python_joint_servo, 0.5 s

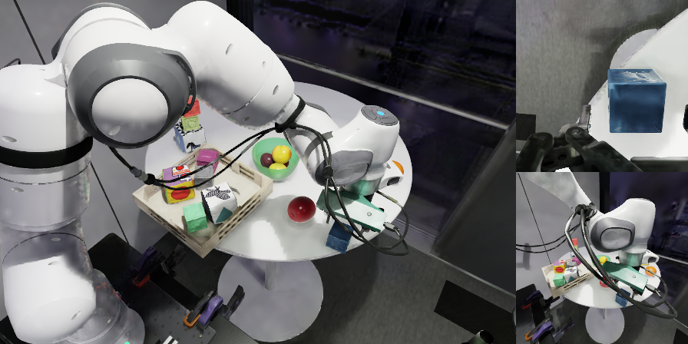R joints -23 20 -8 -119 5 139 -40, 505 -304 80, 0 0 -100, -11 99 0, 79. Camera -33 -419 773, 58 41 -70, 58 -81 0
arm.servo_j([-0.402, 0.342, -0.144, -2.078, 0.082, 2.420, -0.691])
arm.gripper.move(0.079)

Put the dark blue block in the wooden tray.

arm.servo_j([-0.410, 0.367, -0.133, -2.084, 0.087, 2.454, -0.705])
arm.gripper.move(0.080)
